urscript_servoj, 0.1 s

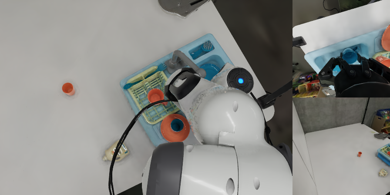R joints -29 36 -8 -129 37 166 -54, 409 -338 87, 11 1 -99, 26 96 4, 58. Camera 284 -49 1097, 22 -11 -97, -45 -89 0
servoj([-0.5035, 0.6301, -0.1319, -2.2451, 0.6480, 2.9055, -0.9442])
rq_move(87)

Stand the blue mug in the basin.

servoj([-0.5133, 0.6739, -0.1090, -2.2276, 0.6708, 2.9733, -0.9461])
rq_move(204)
